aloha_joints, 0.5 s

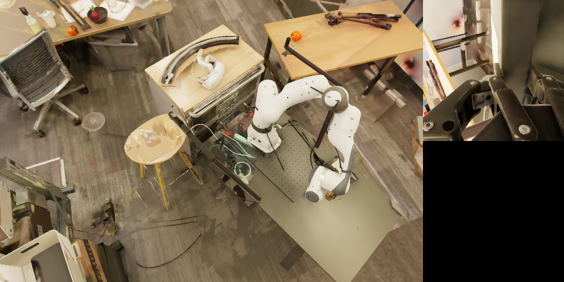R joints 47 -55 124 -125 96 79 117, -137 476 86, -87 -4 -50, 50 -11 -86, 31. Camera 778 449 1584, -30 -35 -89, -76 65 0
[0.816, -0.959, 2.165, -2.183, 1.676, 1.378, 2.043, 0.36]

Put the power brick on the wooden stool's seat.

[0.809, -0.948, 2.169, -2.187, 1.678, 1.370, 2.039, 0.00]
